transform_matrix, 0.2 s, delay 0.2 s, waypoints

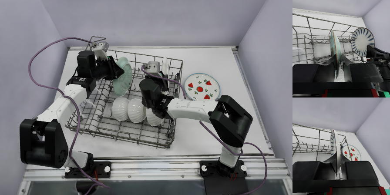R 382 -48 204, 93 -36 -6, -31 -87 39, 10. L 408 162 213, 74 -55 -40, -34 -81 48, 13. Camera -111 44 856, 50 0 -87, -1 -100 0
right matrix: 0.192 -0.311 0.931 0.382 0.348 -0.865 -0.361 -0.048 0.918 0.393 -0.057 0.204; gripper: 0.010
left matrix: 0.583 -0.342 0.737 0.408 0.219 -0.808 -0.548 0.162 0.783 0.480 -0.396 0.213; gripper: 0.013

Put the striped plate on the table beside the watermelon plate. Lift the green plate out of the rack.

right matrix: 0.201 -0.361 0.911 0.378 0.349 -0.842 -0.411 -0.056 0.915 0.400 -0.044 0.236; gripper: 0.000
left matrix: 0.568 -0.369 0.736 0.408 0.232 -0.786 -0.573 0.156 0.789 0.496 -0.361 0.247; gripper: 0.000
